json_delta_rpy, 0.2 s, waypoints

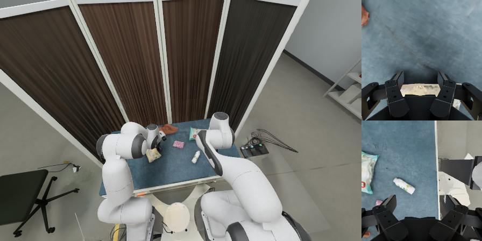R 327 -240 312, 0 0 -100, -100 -4 0, 85. L 510 166 21, 0 2 -100, -79 -62 -1, 60. Camera -124 -23 1151, 65 -3 -76, -6 -100 -1

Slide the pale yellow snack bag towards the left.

{"right": {"position": {"x": 29.5, "y": 28.7, "z": -28.8}, "rotation": {"roll": 0.0, "pitch": 0.0, "yaw": -2.5}}, "left": {"position": {"x": -28.5, "y": 29.2, "z": 7.9}, "rotation": {"roll": -1.0, "pitch": 0.2, "yaw": 5.0}, "grip": 0.71}}
